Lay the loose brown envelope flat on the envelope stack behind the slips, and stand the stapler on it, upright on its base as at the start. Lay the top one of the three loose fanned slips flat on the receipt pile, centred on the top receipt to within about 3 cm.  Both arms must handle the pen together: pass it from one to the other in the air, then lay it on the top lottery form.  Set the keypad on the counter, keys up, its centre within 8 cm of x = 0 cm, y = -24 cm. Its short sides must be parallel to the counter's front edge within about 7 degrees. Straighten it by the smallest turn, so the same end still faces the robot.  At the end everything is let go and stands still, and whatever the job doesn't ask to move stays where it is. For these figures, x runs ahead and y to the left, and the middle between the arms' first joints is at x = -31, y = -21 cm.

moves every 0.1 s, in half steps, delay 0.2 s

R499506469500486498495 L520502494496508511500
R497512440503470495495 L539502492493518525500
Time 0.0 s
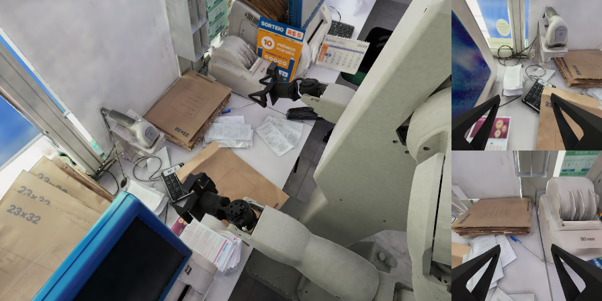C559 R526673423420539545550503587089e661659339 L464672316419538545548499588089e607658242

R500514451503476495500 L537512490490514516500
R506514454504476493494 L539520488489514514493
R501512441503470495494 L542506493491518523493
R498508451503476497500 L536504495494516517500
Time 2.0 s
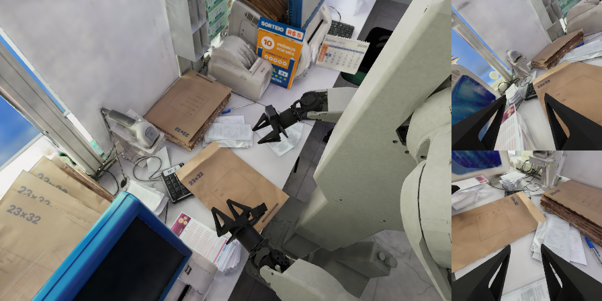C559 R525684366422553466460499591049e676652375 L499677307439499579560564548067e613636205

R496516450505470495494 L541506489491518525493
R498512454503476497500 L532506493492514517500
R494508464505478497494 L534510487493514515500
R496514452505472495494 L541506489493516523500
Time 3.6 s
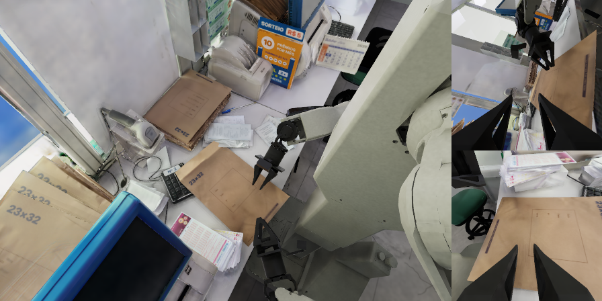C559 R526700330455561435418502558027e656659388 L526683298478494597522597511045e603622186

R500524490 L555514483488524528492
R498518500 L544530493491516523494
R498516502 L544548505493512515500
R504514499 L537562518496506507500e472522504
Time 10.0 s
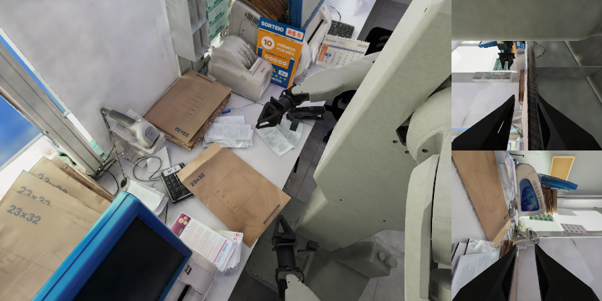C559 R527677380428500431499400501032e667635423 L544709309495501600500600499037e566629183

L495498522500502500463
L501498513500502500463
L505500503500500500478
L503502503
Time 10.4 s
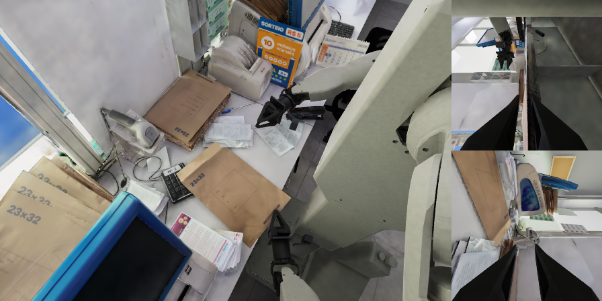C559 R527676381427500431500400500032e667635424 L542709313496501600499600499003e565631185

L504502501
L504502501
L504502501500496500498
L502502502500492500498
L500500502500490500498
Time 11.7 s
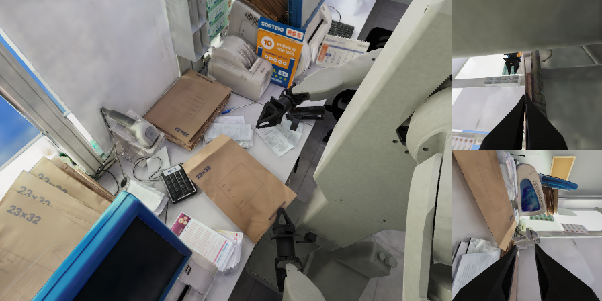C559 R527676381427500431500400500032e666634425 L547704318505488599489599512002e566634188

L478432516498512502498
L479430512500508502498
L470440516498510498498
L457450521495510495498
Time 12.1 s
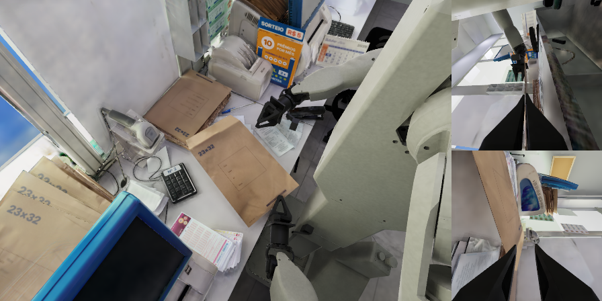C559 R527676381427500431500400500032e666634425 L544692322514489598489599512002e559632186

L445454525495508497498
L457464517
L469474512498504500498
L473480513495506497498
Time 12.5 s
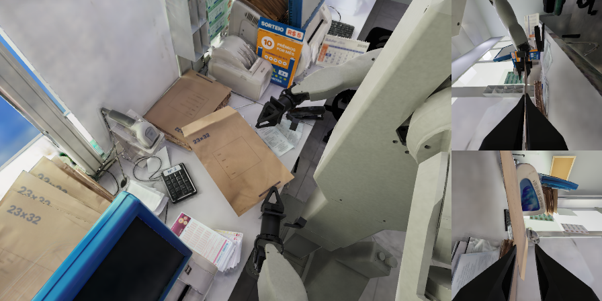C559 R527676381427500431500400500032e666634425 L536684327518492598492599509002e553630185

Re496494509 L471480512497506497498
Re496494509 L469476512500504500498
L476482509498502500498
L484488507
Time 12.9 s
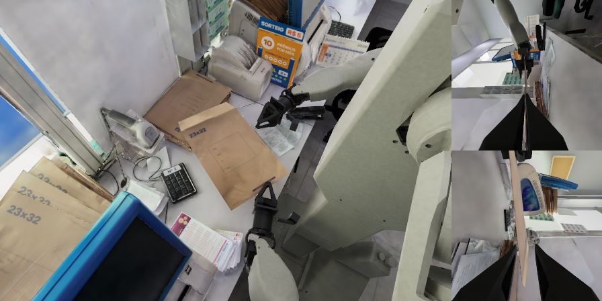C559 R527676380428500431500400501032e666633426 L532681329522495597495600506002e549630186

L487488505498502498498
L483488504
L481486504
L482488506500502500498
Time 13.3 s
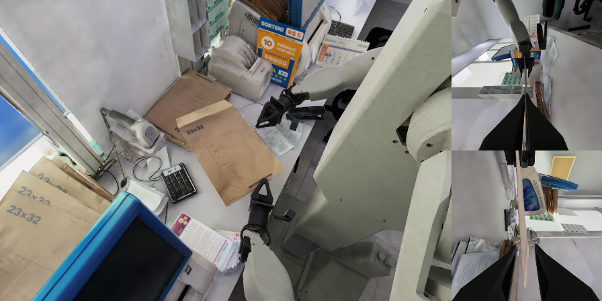C559 R527676381427500431500400500032e666633426 L530680330523496597497600504002e547630186

L489492504
L492494500
L496496499
L496498499
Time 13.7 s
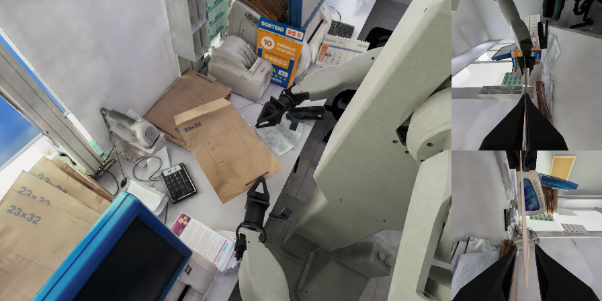C559 R527676381427500431500400500032e666633426 L528679331524497597497600504002e546630187

L496496499
L496496499
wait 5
R486502487
R476504476
R473504476
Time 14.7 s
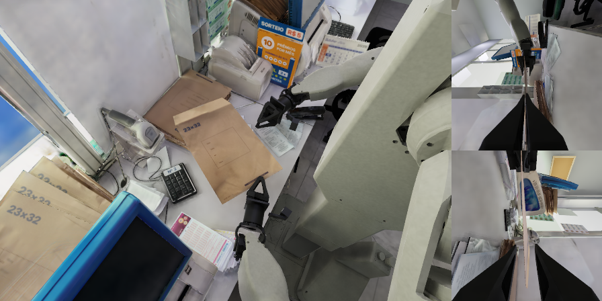C559 R526676380427500431500400500032e665634426 L528679331524497597497600504002e546630187

R483502482
R486504489
R486506489
R486504489
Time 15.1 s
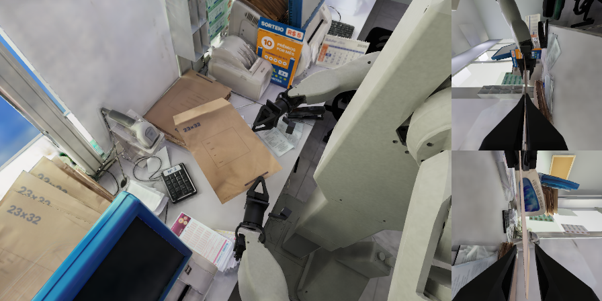C559 R522676377427499431500400501032e663637424 L528679331524497597497600504002e546630187

R486502487
R486504487
R486504487
R488504489
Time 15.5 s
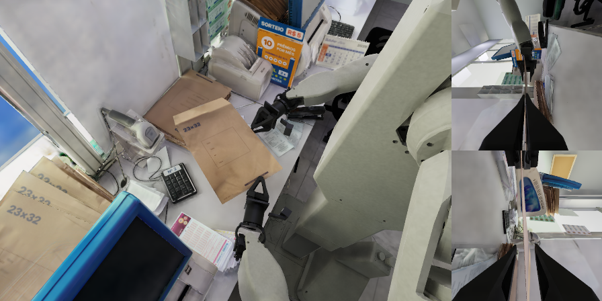C559 R520677375427499431500400501032e661639423 L528678331524497597497600504002e546630187

R493504494502500500468
R498504498502500500468
R500504500502500500481
hold
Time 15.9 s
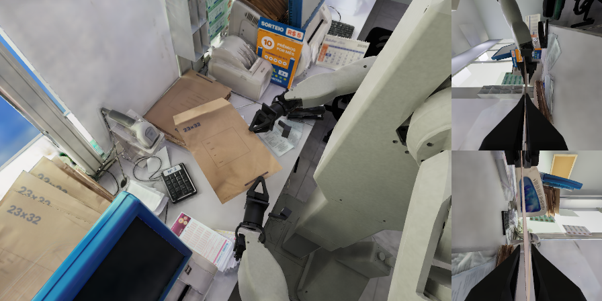C559 R519677373427500431500400500002e660640422 L528679331524497597497600504002e546630187

hold
hold
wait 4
L502500500500500500534
L502500500500500500534
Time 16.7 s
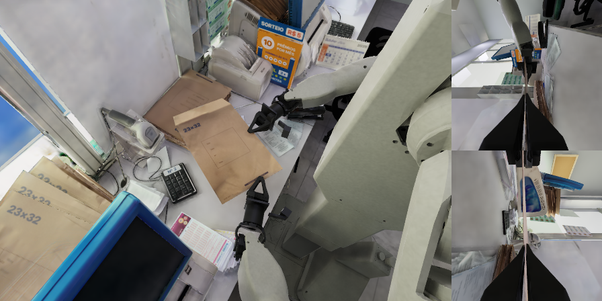C559 R519677373427500431501400500002e660640422 L528679331524497597497600504002e546630187

L500502500498500500526
L500504500498500500506
hold
hold
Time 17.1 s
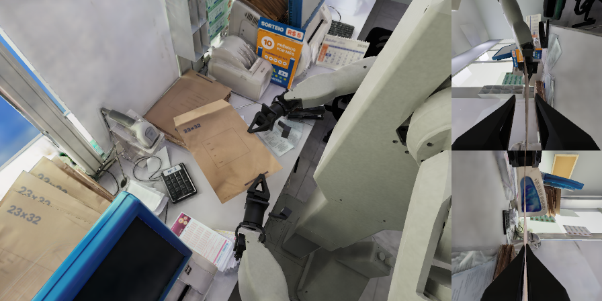C559 R519677374427500431500400500002e661640421 L528678331524497597497600504035e546630187

hold
R499494512500516500499
R499490524500532500499
R505490526496536499499 L482504506492492510500
R510498521497534497499 L464508513485486523500
R509496524498536498499 L456502515483484529507
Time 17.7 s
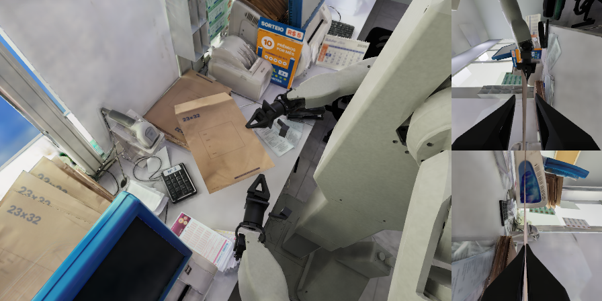C559 R517675379416499446501400500002e665640419 L526679332522500597495600501035e545630187

R506490528498538500499 L460506516481484529507
R505490524498536500499 L462506516482484527508
R505492524498536498499 L460506516482484527505
R505490524498536500499 L460504516483484529506
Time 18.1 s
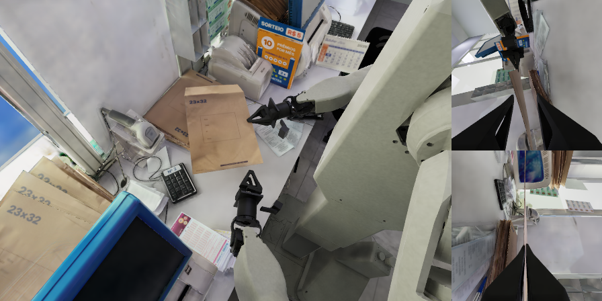C559 R518674386404500473500400499002e673640412 L515681335507519598473595483043e544629186

R505488526498538502499 L459502518483484529500
R501492525498538500499 L457502517484484527506
R499492524498536500499 L455500521484484527500
R482494525498534500499 L455500521483484529506
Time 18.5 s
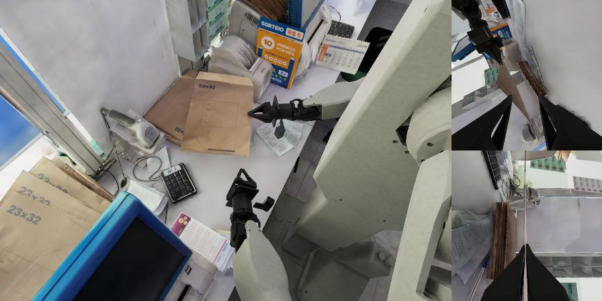C559 R518672392400500496500400500002e676642405 L508683336493532595459586468048e544630188

R467498528498532500499 L457500521483484529500
R447502525498526500499 L461500520485484523506
R431500526500522502499 L463500519486486519500
R446500523502516502499 L474498515491490512500
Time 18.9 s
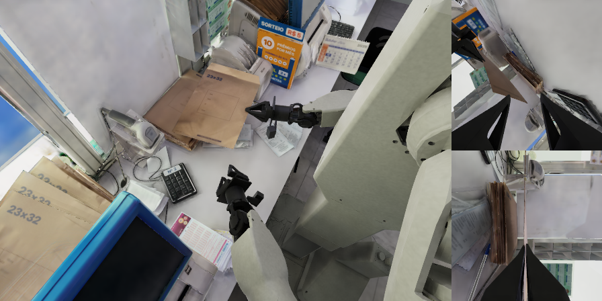C559 R512673398402502520498400501002e672650394 L497685339473542586448569450055e544635192

R443500516500512502499 L477496513492492509505
R437508517500512500499 L475502511488490510500
R426514521500514498499 L471502512485490511500
R422510520500512500499 L468500514486490509500
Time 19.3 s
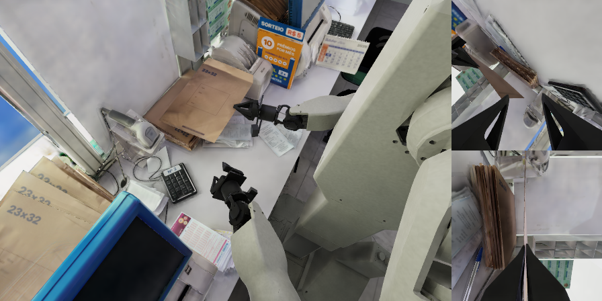C559 R502675401404503528498400501002e662656389 L492686340464547581447561441059e544638195

R426518521498510498499 L464500513484488507500
R445518519498508498499 L471500512489490506500
R462530514499504496499 L468500514485490503508
R471548512498502491499 L461506510479486502508
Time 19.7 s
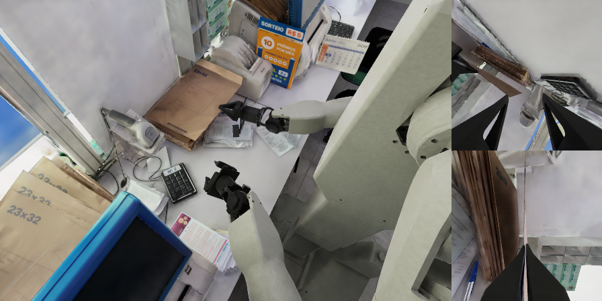C559 R488679405406505535496400503002e648662386 L485686342454554571450550429061e543643201

R484550509498500491499 L452502512478484499508
R491538504 L450502514478484495505
R496516499 L450504512477484491507
R497506497 L450502512477482491505
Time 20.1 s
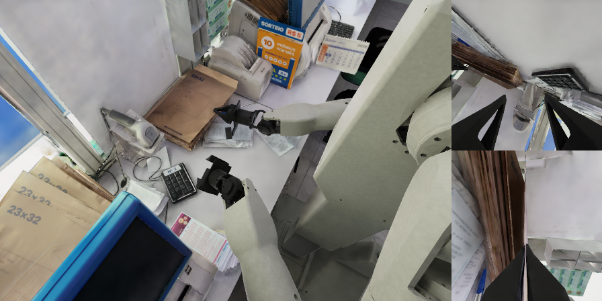C559 R486687407407508536492400503002e644664385 L476689342449567554460537416070e540649211

R498502500498500500540 L449500509478482487507
R498502498498500500540 L449502509477482483505
R498502498500500500540 L445502509477480483507
R500500500500500500523 L445500510477480485505
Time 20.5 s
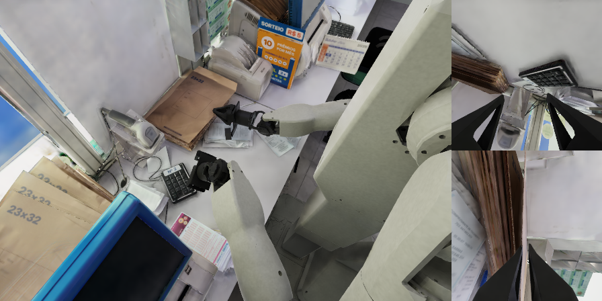C559 R485687406407509536492400504031e643664385 L467691341450579535474525407077e536654222

R500500502500500500510 L468498514488490491500
L473498513491492492505
L475504503486490489505
L469508501484488488500
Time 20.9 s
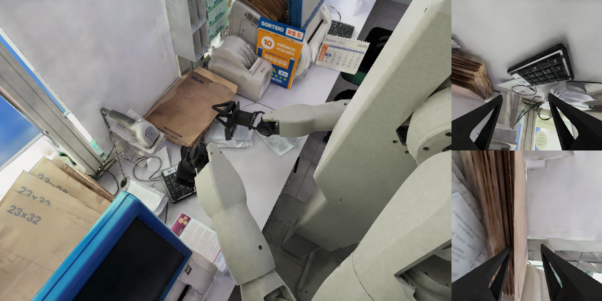C559 R485687406407509536492400504053e643664385 L460691343454586521485516402082e532658236

L475496511495492495500
L485496511497494495505
L487500505493494494505
L485502505491494494500
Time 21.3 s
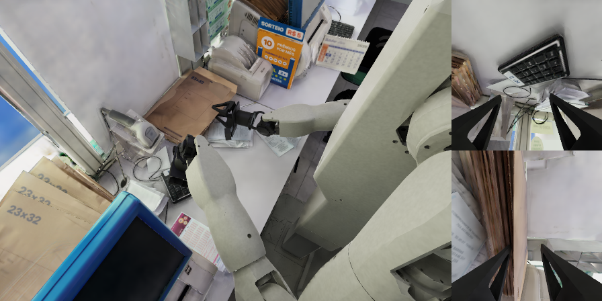C559 R485687406407509536492400504053e643664385 L454692341458590510493508401086e529659242

L484500507493496494500
L486500507495496495500
L485502503493494494500
L489502504495496495500e479494514
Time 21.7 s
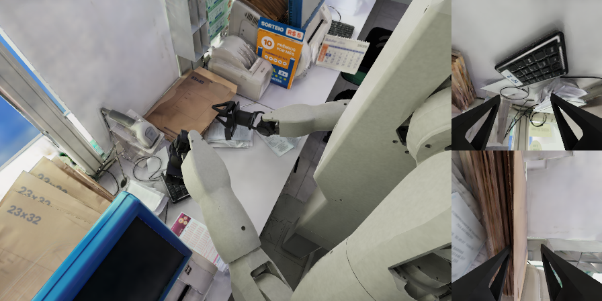C559 R485687406407509536492400504053e643664385 L452693341462593502498501400088e526659248

L494498507e483494504
L497498503
hold
hold
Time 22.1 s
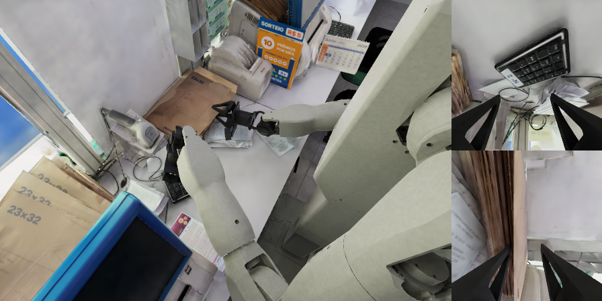C559 R485687406407509536492400504053e643664385 L451693342465594500499500400088e524659250

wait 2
R524500491496500489500 L478520499500498500488
R549500482492500480500 L456540497500498500488
R549494484495500485500 L459538493498498502493
R555488491497500487500 L462526498498498502491
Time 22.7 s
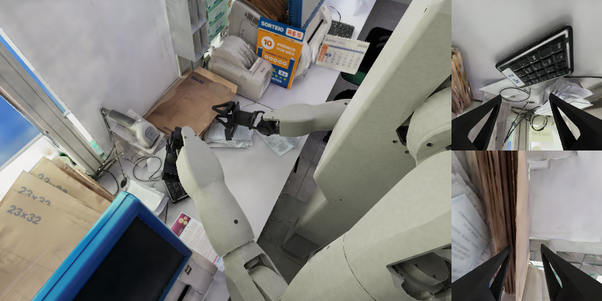C559 R489686404408517535485401507053e647662386 L446698342465594500500500400076e523658251

R562474497495500487500 L458522503500500500491
R566460496496500489500 L452520504500500500494
R571468503492502490500 L459522501
R573476502485502493500 L467522503
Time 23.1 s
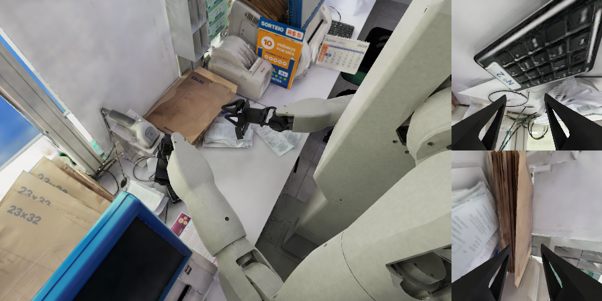C559 R500681403410526534476403511053e658658389 L438703341465594499501500400067e520657252

R563484501485502495500 L474516505
R565498502478504497500 L493514505
R572508505469508501500 L509514506
R557510502477506501500 L513512505
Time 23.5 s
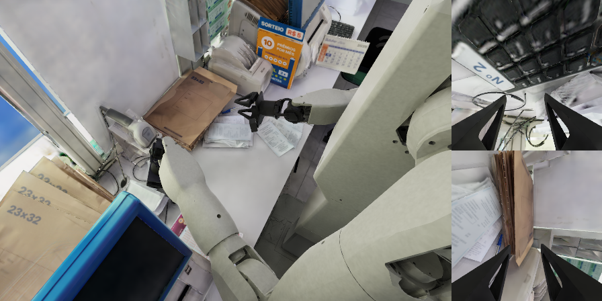C559 R512678406411532533475406525053e669653389 L434707340464593498501499400067e518656253

R558516496476504499505 L530508504500496498500
R566510500469504501505 L545504500501492494500
R554502508479506502500 L541506501501496494500e514506493
R558514496476504499500 L545506502502494492510e516506493
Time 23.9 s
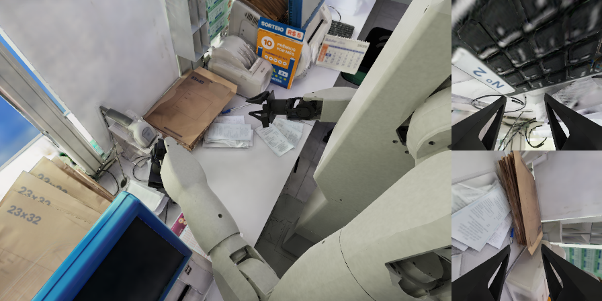C559 R522678407411535530478411541056e678649386 L437707340465594497504499400067e519657253

R566510496467506503500 L548502496500490492510
R554504508479506502500 L537504498499492494507
R558516498476506499500 L543506499501492494509
R564510498467506503500 L553504503502490490509
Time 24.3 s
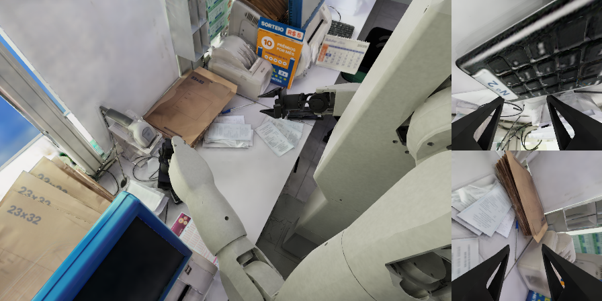C559 R534680410413539528481419555056e688642382 L444707339468595496509499400075e523659252

R554504506477506501500 L547508502502494492505
R558514496478504499505 L548506504502494492507
R562508497469504503505 L557506502502488490507
R554506508477506501500 L546508504502492492500e512504492
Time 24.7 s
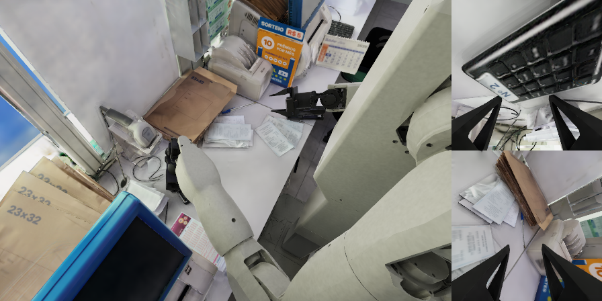C559 R542681409412542522484431570058e696636377 L452707339472596495515499401085e527660252

R558514498476506499500 L554508506502490490500e512504490
R564510496467506501500 L565502504503486488500
R554506506478506499500 L546502498502488492500
R558512498476506499500 L553506501504490493500
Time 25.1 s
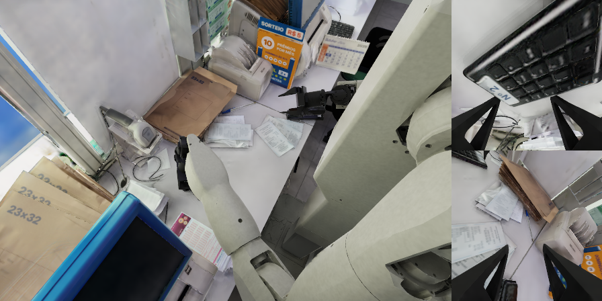C559 R554681412412543518490445583060e702630372 L462708340479598494524500403089e531662252

R562508497469506503500 L565504504504486491500
R554506508479506502500 L556506504502488490500e512502490
R557514500476504499505e510492418 L560506507502490490500e509502488
R566512500467506501505e487516362 L563502503502486492500
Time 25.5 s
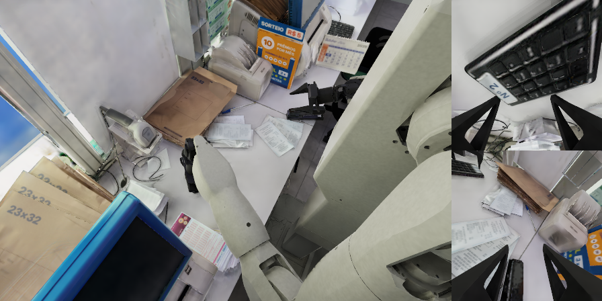C559 R564682414412545515494459591060e707624366 L472708340485599495533500406089e536663250

R559506513473510502500e476524356 L536498494501488496500
R574510506465512503500e463526342 L547504502501494494500
R586510508458512505500e455524347 L554504504501494494500e510500484
R572508507466512505500e454524371 L546504504501496494500e498496481
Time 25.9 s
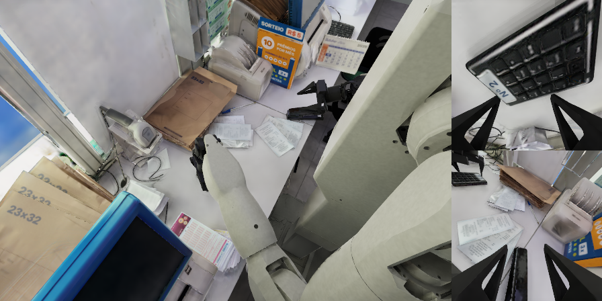C559 R571683414412546509495472596064e706625351 L480707340488599495540500408089e538664249

R580508509462512504500e462514393 L546504504501500494500
R586508508458512505500e469508416 L537498500503496497500
R559508511473512502500 L531500500
R522510503490506500500 L544504503501500496500e495496485
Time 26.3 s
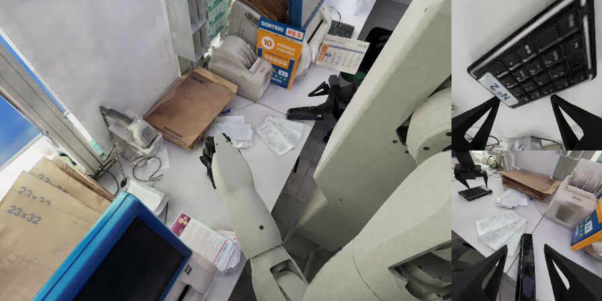C559 R587684416411545503502498600064e700628334 L490708342492600497543501410089e540664246

R500502492e461526461 L552502505501500496500e490494481
Re447534450 L554502504
R497498503e447534452 L534498501500500498500
R494500499 L526500504
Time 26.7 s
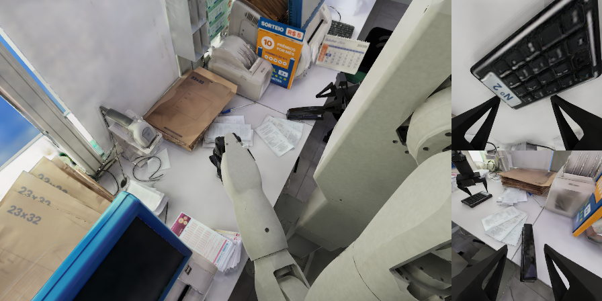C559 R589685416411546503503500600064e696630328 L499708344494600498543501410089e541663244

L528504502e484494488
R504500501e463520472 L528502502500500498500e476490487
Re456524466 L525502499
R496498501
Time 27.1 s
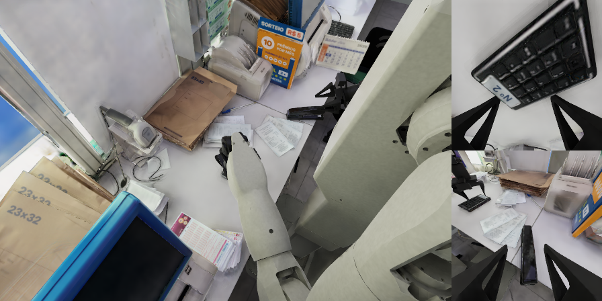C559 R589685416411546502502500600064e691633324 L506709345496600499542500409089e541663243

R495500493 L503498503
L509498504500500498500e475490494
R505500503e475514482 L516498503e469488491
Re471514481 L510496500
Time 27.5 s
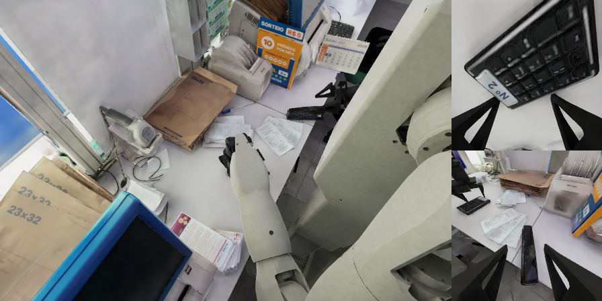C559 R589685416411546502503501600064e687636320 L509709344497600498543499410089e538662241

R496500499 L500496500
R499502496 L503498503
L502498502e486496499
Le486494499
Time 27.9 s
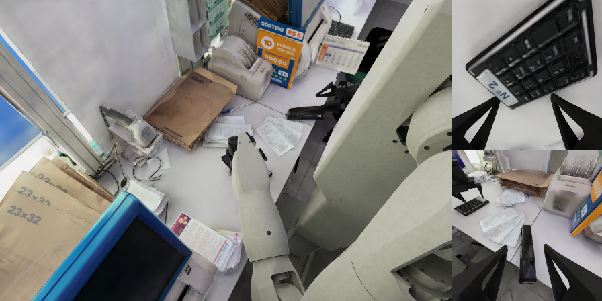C559 R589685416411545503504501600064e685637319 L509709344497600498543500410089e536661240

hold
hold
hold
hold
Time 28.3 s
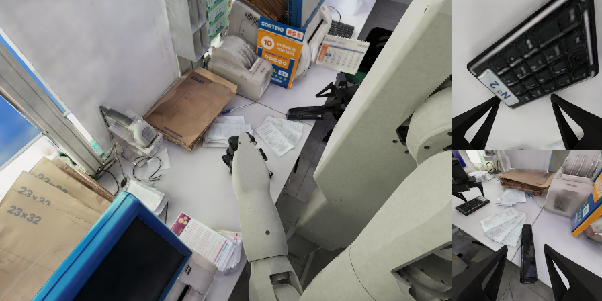C559 R589685416411545503503501600064e684637319 L509709344497600498543500410089e535661240

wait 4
R498522502 L495500495503486495500
R497546503 L490500488506472491500
R499558506500498500500 L483500484508464491500
R497558505 L496506481506466489500e498492473
R497548505 L504508480507466485500e495488468
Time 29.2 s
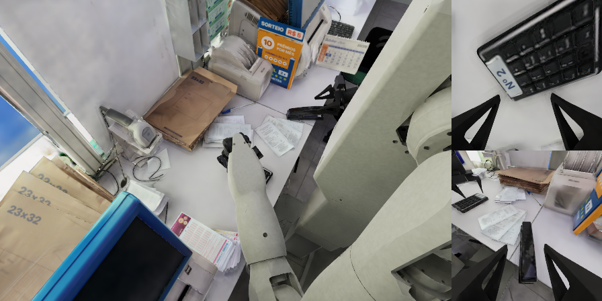C559 R589691416411545502503501600064e683639320 L505707343500600502557502418089e535660238

R497542503 L491504474506466489500
R498522502500498500460 L497500469510466492500
R500508502500498500460 L528504463513468486500
R500500502500500500460 L554514457514472483500e559492437
